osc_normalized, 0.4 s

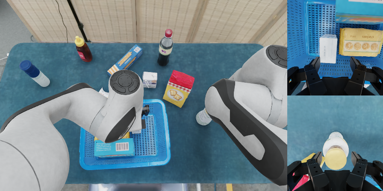R 500 -259 208, 0 0 -100, -100 -9 0, 62. L 433 65 146, 2 1 -100, -24 97 1, 62. Camera 250 2 855, 36 3 -93, 12 -99 1

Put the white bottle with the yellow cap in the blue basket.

[0.000, -0.001, -0.002, 0.000, 0.000, 0.000, 0.94, 0.094, 0.272, 0.077, 0.005, -0.002, 0.099, -0.99]
